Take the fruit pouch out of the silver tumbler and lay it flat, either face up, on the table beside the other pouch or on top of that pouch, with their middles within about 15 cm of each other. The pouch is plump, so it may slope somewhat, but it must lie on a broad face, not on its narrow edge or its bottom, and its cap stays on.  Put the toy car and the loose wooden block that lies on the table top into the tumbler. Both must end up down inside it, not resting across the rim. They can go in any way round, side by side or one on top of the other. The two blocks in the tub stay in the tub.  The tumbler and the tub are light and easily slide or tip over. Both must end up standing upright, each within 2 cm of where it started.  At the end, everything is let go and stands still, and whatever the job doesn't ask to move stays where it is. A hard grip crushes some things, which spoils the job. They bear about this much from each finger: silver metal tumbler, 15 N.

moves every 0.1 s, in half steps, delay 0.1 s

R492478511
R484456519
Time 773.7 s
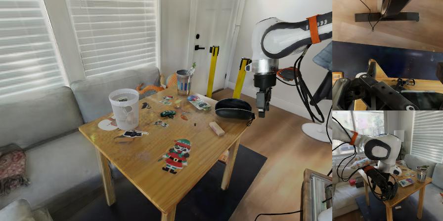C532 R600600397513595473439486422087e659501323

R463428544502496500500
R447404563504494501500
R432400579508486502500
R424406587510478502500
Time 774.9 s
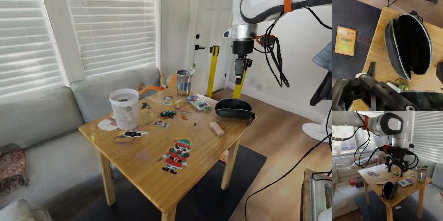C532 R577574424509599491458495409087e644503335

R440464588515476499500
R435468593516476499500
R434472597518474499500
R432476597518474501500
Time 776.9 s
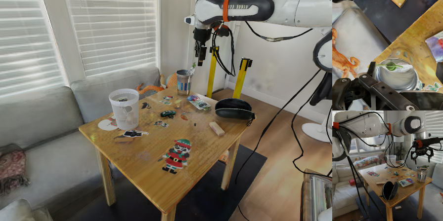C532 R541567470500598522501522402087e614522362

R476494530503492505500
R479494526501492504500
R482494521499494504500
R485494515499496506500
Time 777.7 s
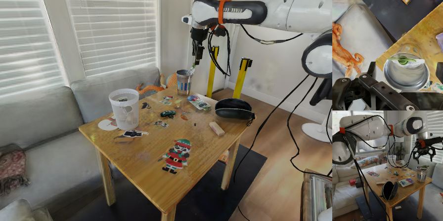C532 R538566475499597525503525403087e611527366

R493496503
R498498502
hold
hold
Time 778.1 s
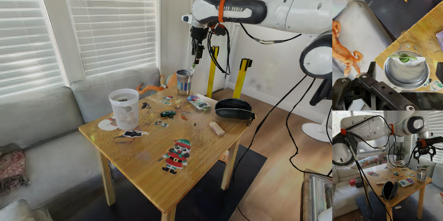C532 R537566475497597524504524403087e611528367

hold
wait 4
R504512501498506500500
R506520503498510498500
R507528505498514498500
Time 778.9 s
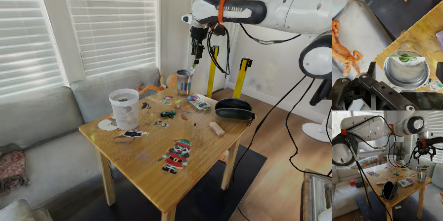C532 R537566475497597524504524403087e611528367

R507528507498516500500
R507526507500514500500
R507522507500514500500
R505520507502512500500
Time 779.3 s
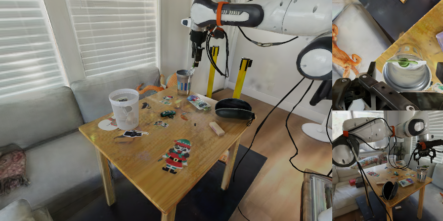C532 R538570476498598522501522402087e611529368

R505520507502512500500
R505518507502510500500
R505514507502510500500
R505510507504508501500
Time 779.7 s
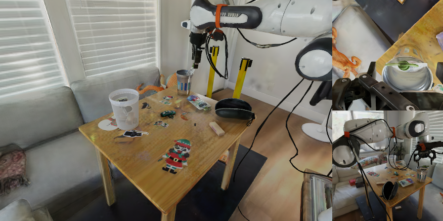C532 R538572476499598521499521402087e610530368

R503508507504508501500
R503506507504506501460
R503504507504506501460
R503504507504506501460
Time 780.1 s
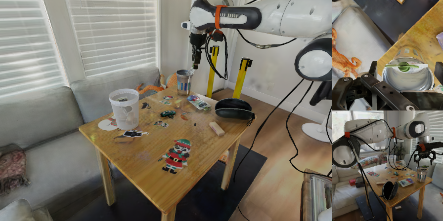C532 R538573476499598521497521402079e610530369

R502502502502504500460
R500500498502502498460
R499498496500500498460
R499500494500500498460
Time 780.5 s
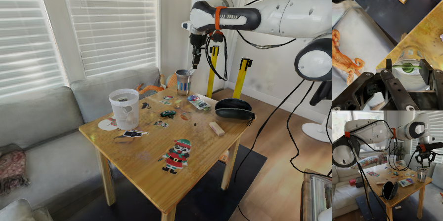C532 R538573478499597523495523403045e610530368

R501500494500500500460
R503500494500500500460
R505500497500500500460
R505500497
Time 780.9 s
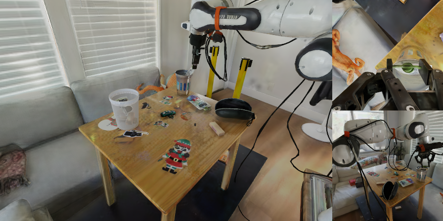C532 R538573477499597523495523403044e610529368

hold
hold
hold
hold
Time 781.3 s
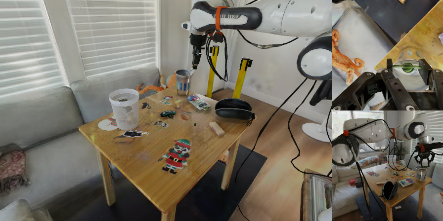C532 R538573477499597523495523403044e611529367

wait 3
R500486502
R500474500
R503444496507500503490
R505416493511500506490
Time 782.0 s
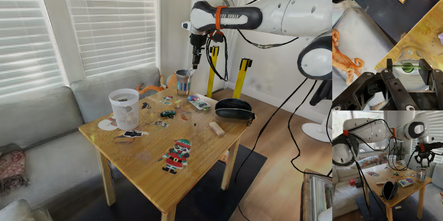C532 R538573477499597523495523403044e611528367

R513384486522500514490
R519364477530500522490
R515388462530506524490
R513418443524512525490
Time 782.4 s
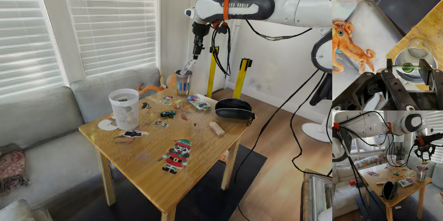C532 R538558477492594534493533406044e615521361

R498462424519522528490
R486490416516528534490
R475510410516534536490
R473518409515536538490
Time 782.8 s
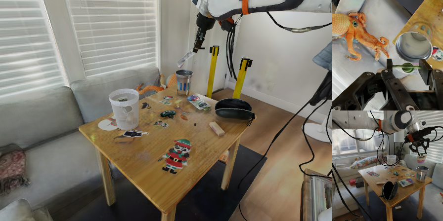C532 R536549469484588544480541411044e624511350

R474522412515536540490
R474524413514536541490
R475528420514538541490
R474532424514538541490
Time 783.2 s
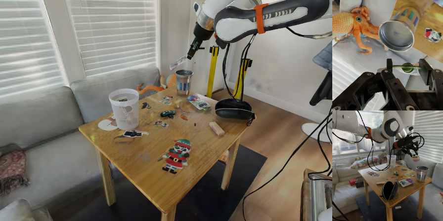C532 R529553456477581555457542420044e632505340

R474540432512538541490
R475544442510536541490
R478550457509536538490
R479554470509536536490
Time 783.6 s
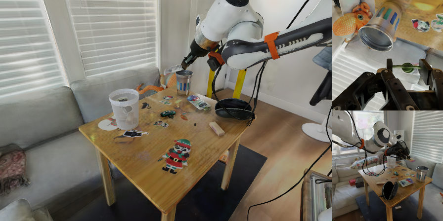C532 R523563443473571565433535434044e637503335

R483558482509538536490
R483562493509540536490
R483568505509540536490
R481572515508540534490
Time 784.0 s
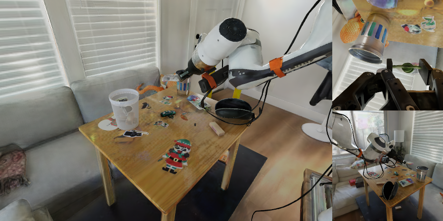C532 R521575436474564573418525449044e636504335

R483576525508540532490
R486574532508542530490
R487546534508534520490
R489536537509532518490
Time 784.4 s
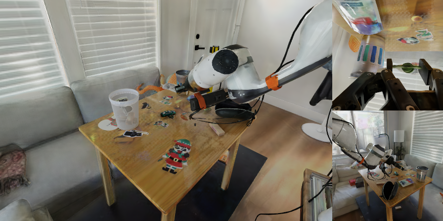C532 R520589434478559577407512464044e630505337

R489526537511530516490
R488520540513528517490
R486510540512522512490
R484508540511516508490
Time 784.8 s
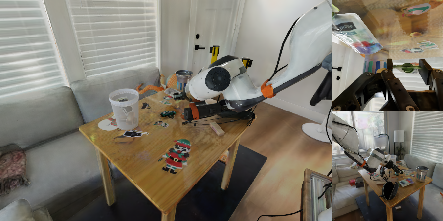C532 R521597434483557580403505476044e626507338

R484502540509512506490
R484498542509512504490
R484496540509510504490
R484496540510510502490
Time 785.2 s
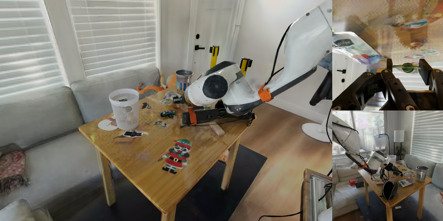C532 R521602434484557581402502479044e623508339

R482492539510508502490
R482494539510508500490
R482498539510506500490
R484496540508506500490
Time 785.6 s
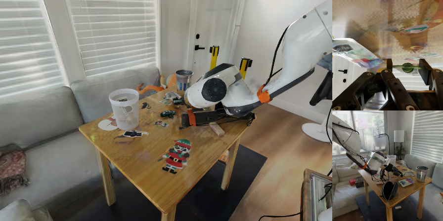C532 R521603434484556581402501480044e622508339

R484494540508506500490
R485490538508506500490
R485490538508506502490
R485490538508506502490
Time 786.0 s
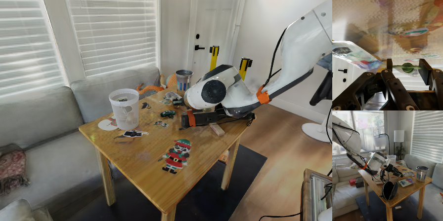C532 R521604434484556582402501480044e622509340

R485490538508506500522
R485490534506506499522
R486490528504504501522
R490490519502502500515
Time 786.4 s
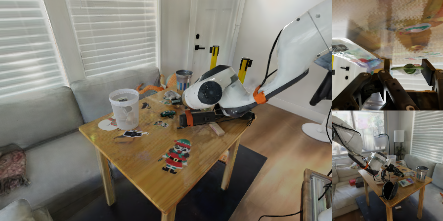C532 R520604437486554583402502482055e620510341

R496490509502502502506
R504492503
R505494497
R505498495
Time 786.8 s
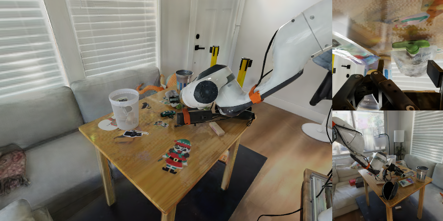C532 R518603440487552584401502483066e618511341

R505498495
R505498495
R505498495
R505498495
R505498495
R505498495
R505498495
R507500495
R505500497
R505500497
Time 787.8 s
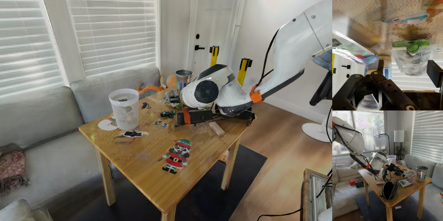C532 R519603439487552584401502483066e619511341

hold
hold
hold
hold
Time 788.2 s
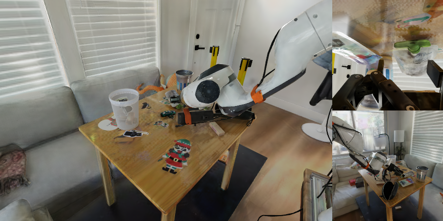C532 R519603439487553584401502483066e620510341

hold
R502482488
R507464475
R515450452496498499500
R525444432492496498500
R537450415489494496500
R546458407485494495500
